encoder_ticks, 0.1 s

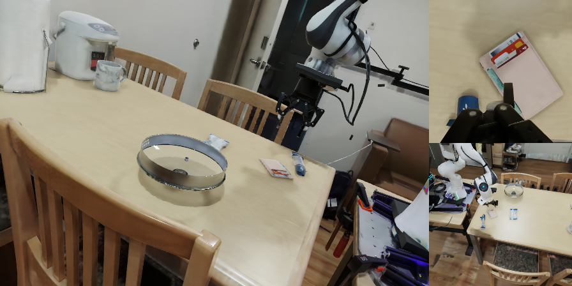R joints -32 7 2 -143 28 137 33, 389 -158 131, 2 37 -93, 100 8 5, 63. Camera 295 729 363, 31 -88 -37, -87 -42 27
1681,2127,2075,415,2370,3604,2419,63

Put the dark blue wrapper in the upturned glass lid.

1685,2060,2046,310,2151,3766,2492,62
